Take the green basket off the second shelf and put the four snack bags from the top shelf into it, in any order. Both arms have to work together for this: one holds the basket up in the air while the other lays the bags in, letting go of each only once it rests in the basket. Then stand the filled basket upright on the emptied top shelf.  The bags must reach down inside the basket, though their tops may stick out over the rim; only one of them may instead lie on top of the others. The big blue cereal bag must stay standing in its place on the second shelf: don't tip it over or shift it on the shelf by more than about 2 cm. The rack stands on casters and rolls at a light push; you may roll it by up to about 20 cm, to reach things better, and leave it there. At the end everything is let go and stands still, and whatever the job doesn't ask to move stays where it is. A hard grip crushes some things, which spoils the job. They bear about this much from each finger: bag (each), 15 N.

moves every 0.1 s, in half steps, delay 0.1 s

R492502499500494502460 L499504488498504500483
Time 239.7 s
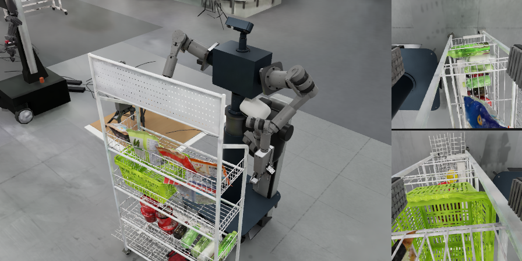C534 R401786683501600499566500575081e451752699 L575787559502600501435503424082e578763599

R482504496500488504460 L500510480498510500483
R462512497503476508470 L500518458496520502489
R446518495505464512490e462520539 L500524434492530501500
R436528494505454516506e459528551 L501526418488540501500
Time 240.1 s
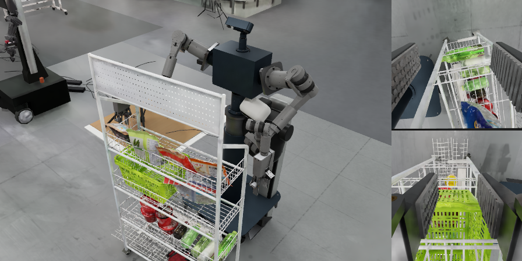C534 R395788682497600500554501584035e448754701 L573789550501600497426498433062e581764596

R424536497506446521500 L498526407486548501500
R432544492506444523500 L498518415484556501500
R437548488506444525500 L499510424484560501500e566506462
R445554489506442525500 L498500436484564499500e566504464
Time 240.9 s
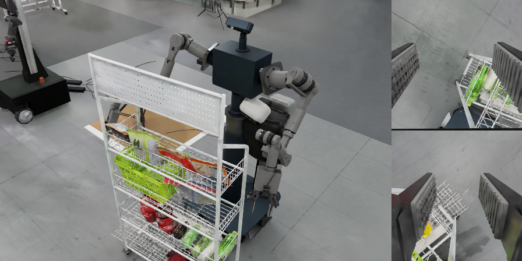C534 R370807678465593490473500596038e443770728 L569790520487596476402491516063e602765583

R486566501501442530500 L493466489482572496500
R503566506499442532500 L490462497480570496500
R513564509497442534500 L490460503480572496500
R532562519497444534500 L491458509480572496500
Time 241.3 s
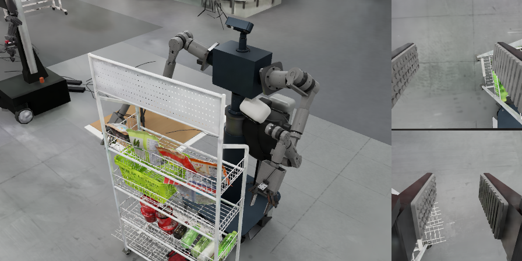C534 R365820676451582470434488574038e450779754 L566782518474593473427499568063e612763577

R544554524495444534500 L493454513480570496500
R557548533495446534500 L492452519482570496500
R565538540495450536500 L494452522482570496500
R574528543493452534500 L494450526480568498500
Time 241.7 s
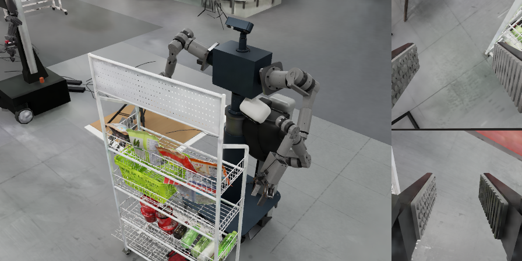C534 R376831679450563440413465536038e453775792 L563771521460589478482516597063e621757569

R578522547493452530500 L493448530480568498500
R582512552494452528500 L495448534482568496500
R584502552494450528500 L497448536482566496500
R588492548494452526500 L496448540480566498500
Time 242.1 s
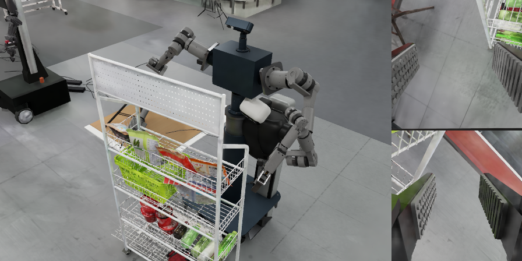C534 R391834687460548422415448511038e441758814 L561760528453588487528529592063e625751563

R588484544494452524500 L496448544480566498500
R589474534494454522500 L498448548482564498500
R590466526494456524500 L498448550482564498500
R594456506492458523500 L497450552482566498500
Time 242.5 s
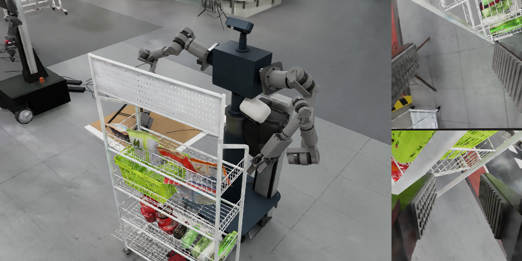C534 R413829697487538408430431482038e426742819 L560747539451587500573541555063e623741556

R593452492492460523500 L497452556482566498500
R585444465490464523500 L497456558482566498500
R579440447490466523500 L494460562482566500500
R565444444492470521500 L490468563480566500500
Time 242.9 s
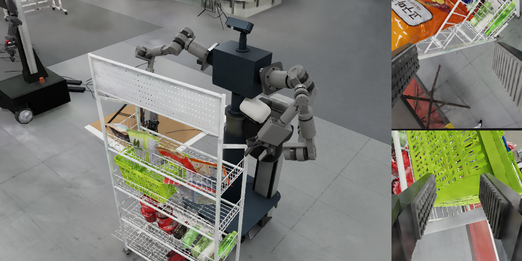C534 R434820694509532406452419468038e421736819 L560737552455589512590544506063e616732551

R551452446492478517500 L488476565480566498500
R534464461493486511500e486502481 L480490568480564496500
R520478476495490506500 L474502568480562498500
R509488487 L475514560484550499500e471494505
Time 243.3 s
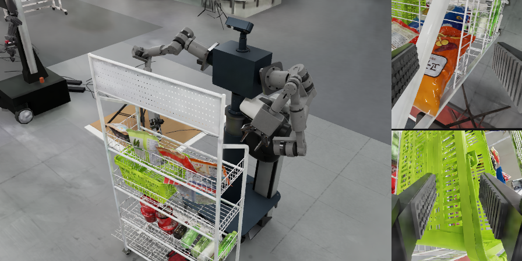C534 R443811685520530407467412465038e416736814 L556733566464592518580540456063e605726551

R501492492 L478522548488538497500e488500505
R500496496 L483542533492524495500
R500496496 L480558526496514498500
R500496496 L486552519498508498500
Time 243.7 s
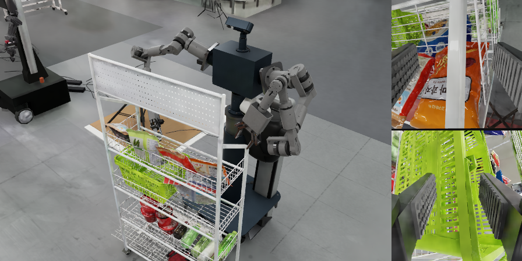C534 R444811684521530407468412465038e415735813 L551739575470594518567534434063e600728553

R500496496 L493540511
L499522506502500500460
L504508504502500500460e510504499
L502504502500502500460
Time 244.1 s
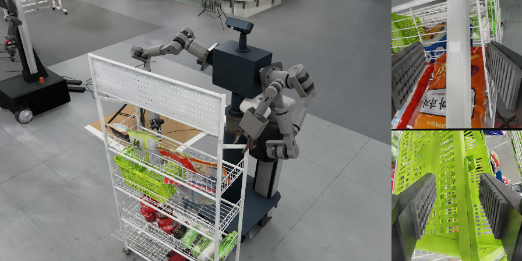C534 R444811684521529407469412465038e415735813 L549746577471594518566534433053e600734556

L502502500500502498480
L502502502500500498493
L502502502500500500493
L502504502502500500493
L502504502
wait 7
L498502504
L493502505
L491502505
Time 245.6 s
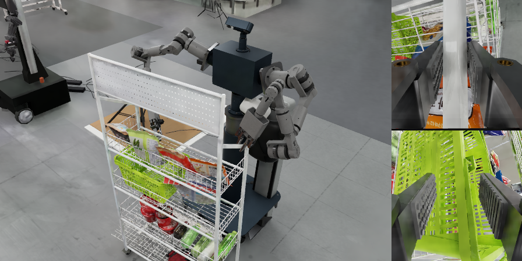C534 R444810684521529407469412465038e415735813 L549746576471594518565533432020e600734556

L491502505
L487502507
L481504508500504498490
L475504510
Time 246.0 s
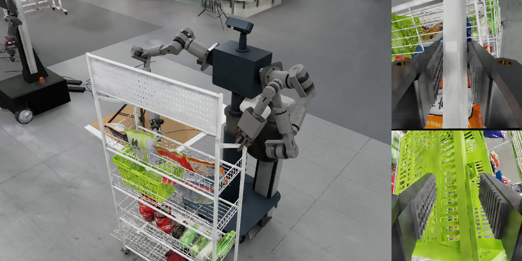C534 R444810684521529407469412465038e415735813 L546746577471594518565533432020e598734556

L471502511
L467502513500506500490
L465502515500506500490
L463504515500506500490
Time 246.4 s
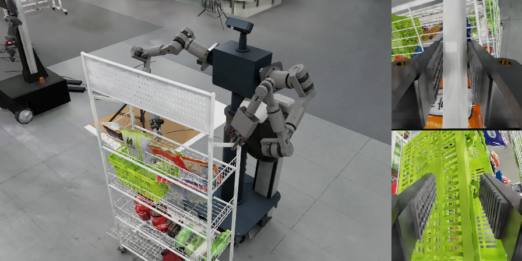C534 R444810684521529407469412465038e415735813 L539746579471594518565533432020e593733558

L458504516500508500490
L458502516500508500490
L458502516500508500490
L461502515500508498490
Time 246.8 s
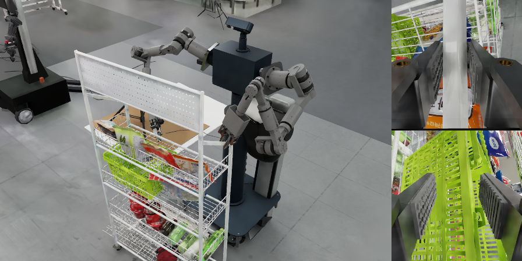C534 R444810684521529407469412465038e415735813 L530746581471594519564534431020e586731560

L463504515500508498490
L467502515500508500490
L471502513500508500490
L475504510500508500490
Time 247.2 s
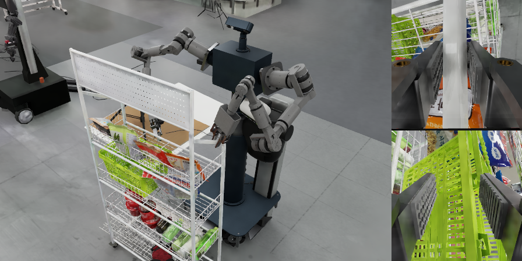C534 R444810684521529407469412465038e415735813 L522746584473594520562533429020e581729562

L479504508498506500490
L487502509500506500490
L491502507500506500490
L493504505498506500490
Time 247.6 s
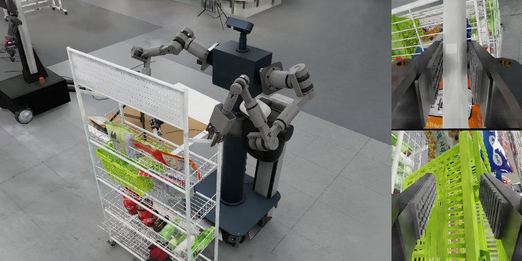C534 R444810684521529407469412465038e415735813 L517746585473594521561534429020e578728564

L493504505500506500490
L496502504500506500531
L502502504500506502531
L502504504500502500525
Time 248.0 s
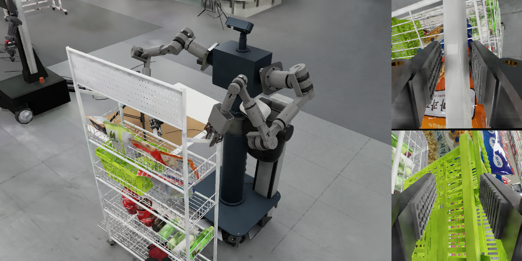C534 R444810684521529407469412465038e415735813 L516745586473594521559533426033e577728564

L502504502500500498508
L502502502
L502504502
L502502500
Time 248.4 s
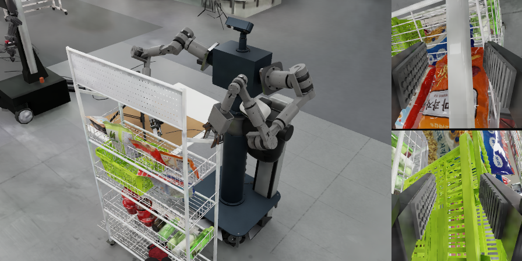C534 R444810684521529407469412465038e415735813 L515745586473594521559534426049e577728564

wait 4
R493502491502500498500 L504488496500500500507
R484504482504498496500 L509474495500500500507
R469508467507496495495 L512452497498498500505
R458514454509494493495 L518438500498496500500
R460512454509494493500 L514452523494490497500
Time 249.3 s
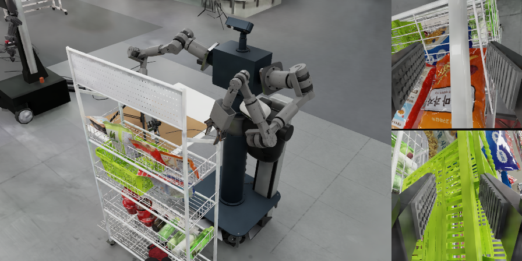C534 R439812678524532408465415461036e409733806 L518739586474594521560533427053e575723564

R465512461509496495500 L510472545492484495500
R475510470509498495500 L497492580490478495500
R482508476507500495500 L485506605487472493500
R491504489502500498467 L472532612489476493500e425506580
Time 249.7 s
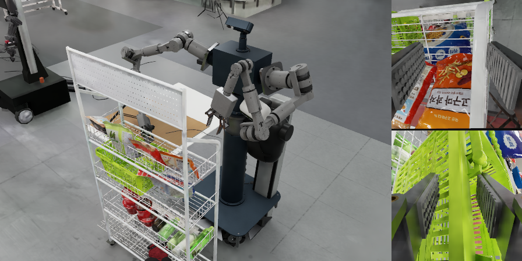C534 R433815671528537411461420455033e401730794 L520734599475596511573526437053e566719569

R498500498500500500467 L462552611490478495500
R508498505500498502479 L459574601492482497500
R513496511498496502486 L456588590494484499500
R528492527495494506486 L457604578498488502500
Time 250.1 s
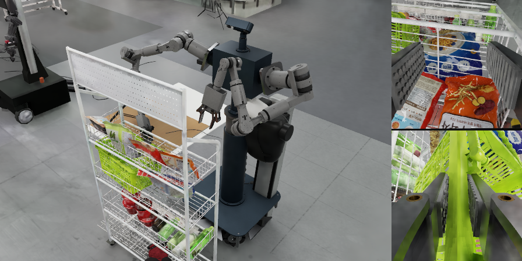C534 R433816672528538412459422453015e401730794 L510746621476597500584521449053e554724584

R539492540495494506486 L458612570502492504500e518554520
R546494550496494504490 L464620561503494506500e532554505
R547498556498494504490 L469622551501498508500
R554502567498494504490 L479624554505502509500
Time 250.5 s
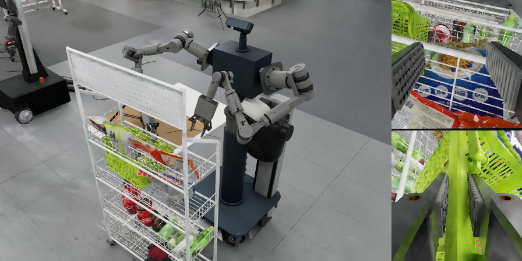C534 R442815680531536412464419454015e404729801 L500770636471596500585526455053e558736591

R559504576 L485624561507506509500
R563508580e546502570 L494624564507508511500e556560503
R563508580e550502569 L502622566509510511500e560554497
R565510584 L519618562511514511500
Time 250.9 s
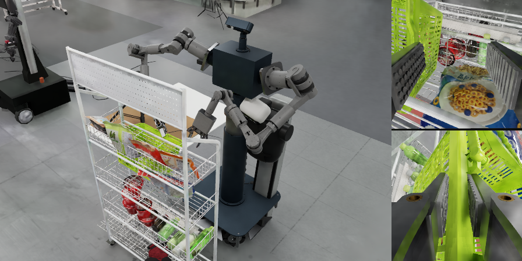C534 R454815697533536413466419453016e411729813 L496796650462592508580537452053e570751593

R570514589502498500490 L528614565515516513500
R570516589 L541594556517518510500
R569514586502500500490 L550576545515518507500e586534482
R567522564506500497490 L536550523509510507500
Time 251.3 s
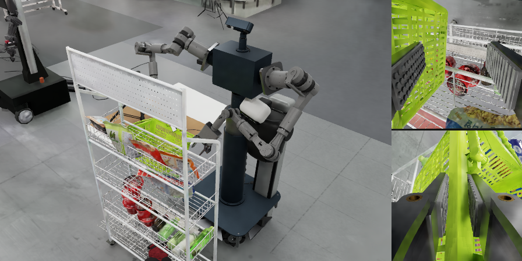C534 R469818715533537413465419452015e422728825 L501818664455586524569550447053e587763593

R565530542509500495490 L527530512506508503500
R562542508509500495490 L512512505
R562554481513502491490 L504504498
R553546471511502493490
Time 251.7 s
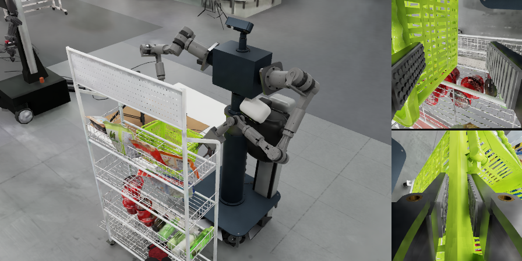C534 R484827722535542416460426446015e429733829 L506823666455584529565554446053e594766591

R543538470507500495490
R528526478504500496490
R517514485502498498490
R509506493
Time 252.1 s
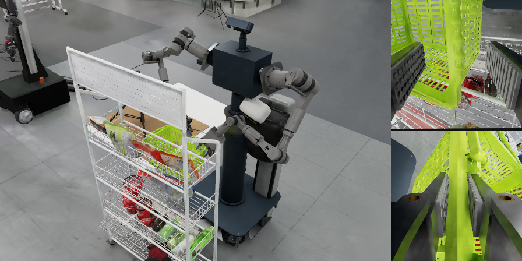C534 R491834718536546419456432442015e432741825 L506823666455584529565554446053e595766591

hold
hold
hold
L494508503
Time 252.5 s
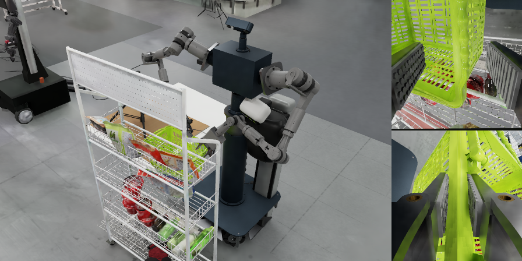C534 R492835717537546419456432441015e431742823 L506823666455584529565554446053e594766591

L490518505502498498500
L483538513504498496500
L474554520507500495500
L474554520505500494487
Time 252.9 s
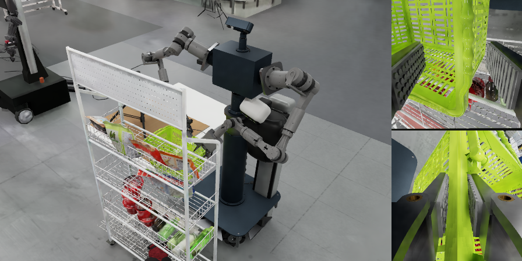C534 R492835717537546419456432441015e432742823 L502829668455584531566554448053e593766593

L474550518502498498487
L481536514502500498491
L489524509e478490500
L496512504500500500463e486492495
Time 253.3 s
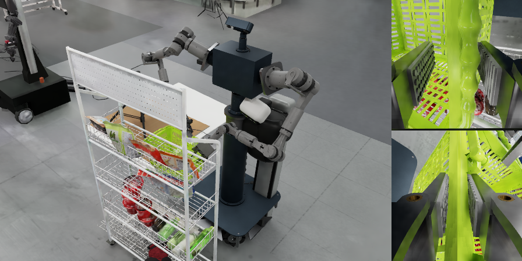C534 R492835717537546419456432441015e432742823 L498838672458584533567554449038e590767598

L498502500498500502462
L500500500500500500474
L500500502500500500482
L500500500500500500482
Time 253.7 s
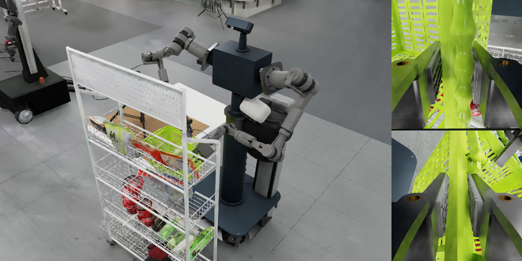C534 R492835717536546419456432442015e432742823 L498840672458585532568553449020e589766597

L500500500500500500482
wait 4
R500500500500500500526
R498500500500502500526
R500498500500502498522
R500502502502502496506
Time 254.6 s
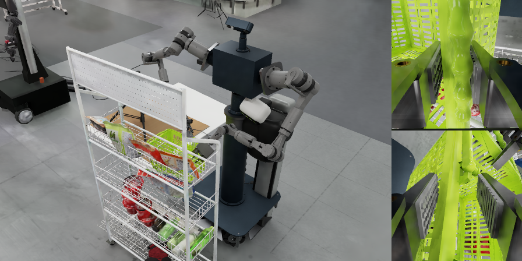C534 R492834716537545419458430442036e432742823 L498840671458585532568553450019e589766597

hold
hold
hold
hold
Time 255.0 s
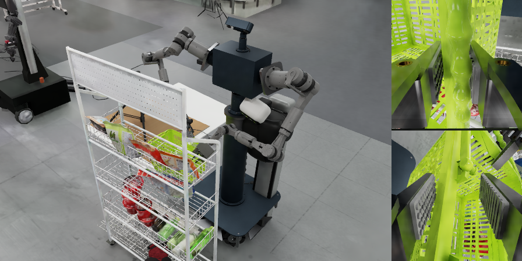C534 R492834717537545419457431442039e432742824 L498841671458585532568553449018e589766597

hold
R501490510500500500506
R502482522500500500506
R511460531494498499510
R519438536488496497508
R527424512475494492506 L504496498e497492486
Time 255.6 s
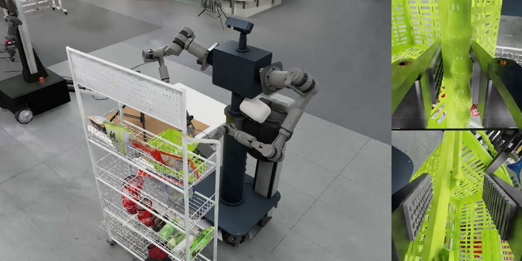C534 R494827721538541417456429445046e432738827 L498841671458585532567553448018e589766597

R531416485465490491500 L508492497502498500490e502492482
R524412456460490494500 L515484493504498504490
R516408437458492494500 L521478490503496506490
R499416420462494497500 L529472489504494504490
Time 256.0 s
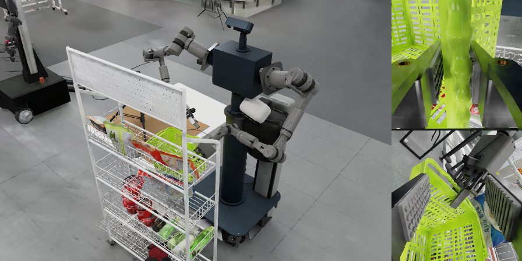C534 R499810717545519413455420460048e433738828 L500838671456584533567555450018e590766594

R484426404464494503500 L535468487506494505490
R475432395467496505500 L531470489505494507490
R470438389471498507500 L527474488503494506490
R466442387475498510500 L519484494e523500488
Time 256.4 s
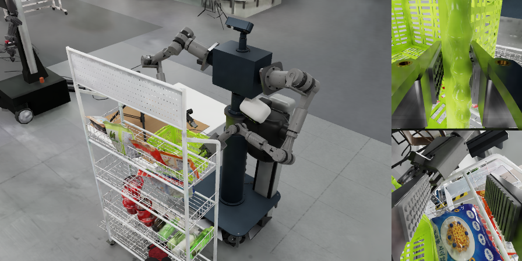C534 R496792695549493413458411483048e430748816 L507831668451580533566560455018e601768591

R464442384477498510500 L510492497e509498491
R464442384479500514500 L504496496
R462444382482502516500
R462442384486502517500
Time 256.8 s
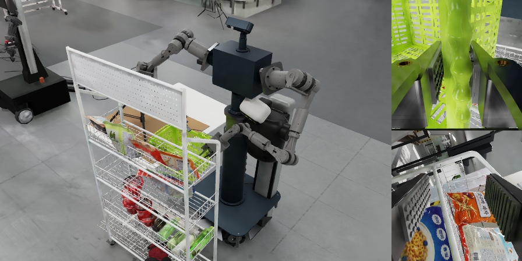C534 R488780669550484415467406498048e424755799 L509829668450580533566560456018e604768590

R464440384488502517500
R466440387490502519500e465500415
R466440387492504521500e464492412
R464440386494508524500
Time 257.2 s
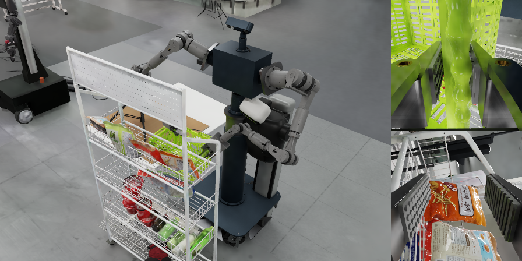C534 R479769644550486414480402505048e416755781 L509829667450580533566560456018e604768590

R466440387496508526500
R468442387497510530500
R468446389501512532500
R467448395507514535500
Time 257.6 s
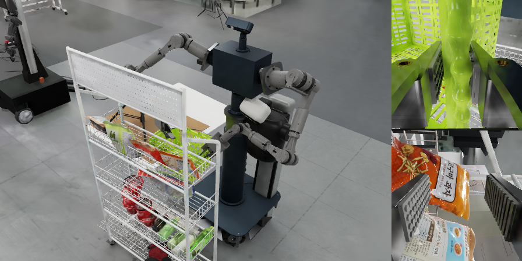C534 R471757619544494411502400507048e406746759 L509829667450580533566560456018e604768590

R469448399509516537500
R466442413512518543500 Le507506507
R465438425516520548500 Le509506507
R458434450521522552500
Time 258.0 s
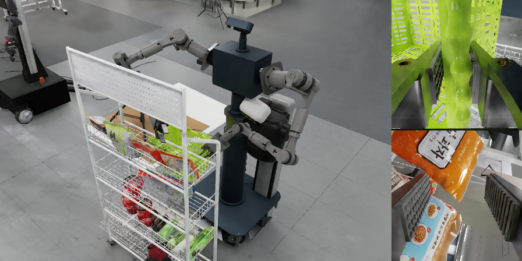C534 R462748598529515406531405494048e397716735 L509829667450580533566560456018e605768590

R454430474525524554500
R444428499527518553500
R434436518530516549500e560298477
R423442533528512545500
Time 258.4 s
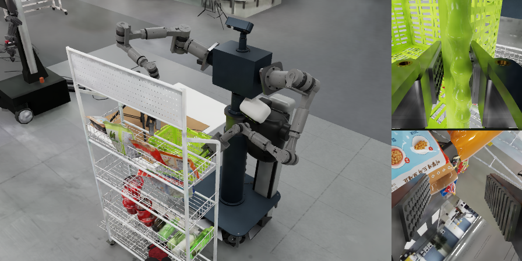C534 R450737596502543410562428467048e401672720 L509829667450580533566560456018e605769590

R416448543528506541500
R401464547529502535500
R395474549528498529500
R389488552524494522500
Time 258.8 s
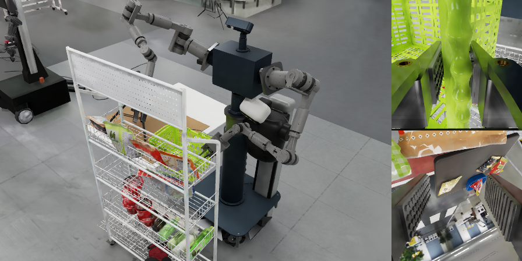C534 R430729606484562423578460452048e409645726 L509829667450580533566560456018e605769591

R387498554522490520500e466506565
R400510539519494514500e462526547
R420524523515494507500
R441548487512496501500
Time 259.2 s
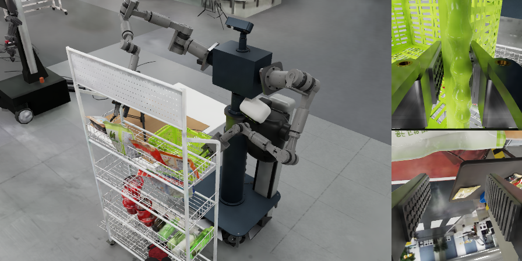C534 R408730616480571433586480453048e405645735 L509829667450580533566560456018e605769591

R460570458510500497500 Le507506507
R478568458509500495500 Le509506507
R491558463507500495500e494556455
R496532480e494534475
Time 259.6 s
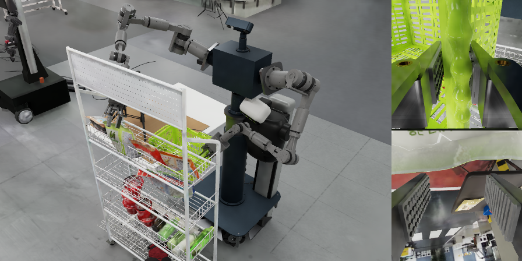C534 R400743609482576438586482453048e403654729 L509829668450580533566560456018e606769591

R500510496
hold
hold
R513508515507500495500
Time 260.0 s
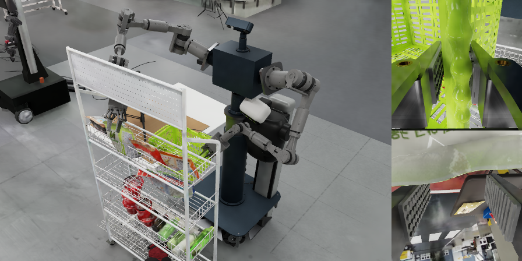C534 R401746607483577438586481453048e402658726 L509829667450580533566560456018e606770592

R525514530513500489500
R536512545517500487500
R543510560520500484500
R550506569522500482500
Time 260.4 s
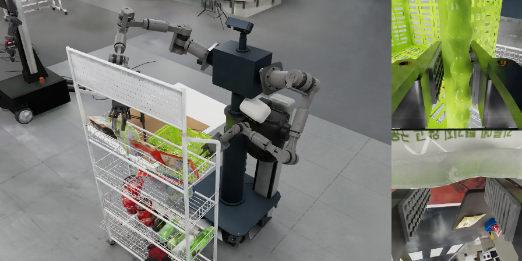C534 R406747613489583445585480451048e402657727 L509829667450580533566560456018e606770592

R554504573524502482500
R556502571522500482500e486514517
R554502571522500482500e482520516
R538496552515502485524
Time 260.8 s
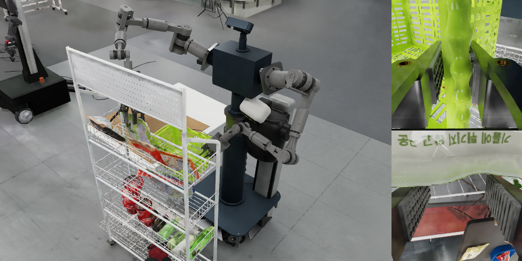C534 R418748629501592461582477448048e400657730 L509829667450580533566560456018e606770592

R521486532509502491524
R507464517505508490517 Le507506507
R496440502503514488500 Le507506507
R498442504505526484500
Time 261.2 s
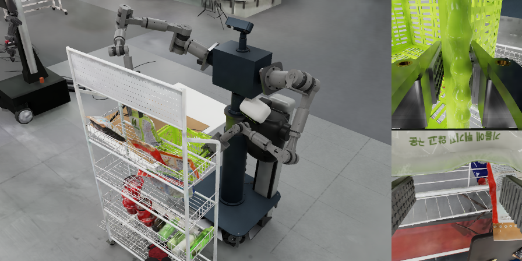C534 R423744638509595470577474441070e399657733 L509829667450580533566560456018e607770592

R503452508508538481500e499498508
R509460515510554477500e497500508
R513466517515568471500
R516470524519578468500
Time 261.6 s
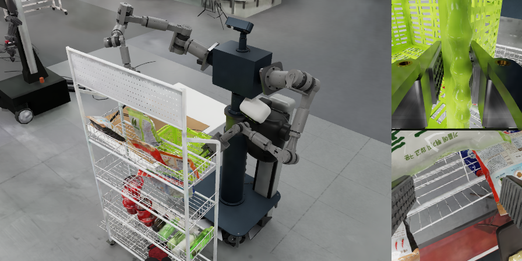C534 R424734639514595471551468420070e400655734 L509829667450580533566560456018e607770592

R520470526519588464500
R518474526519586466500e490506523
R516480526519580468500e486512525
R516486522515564471500
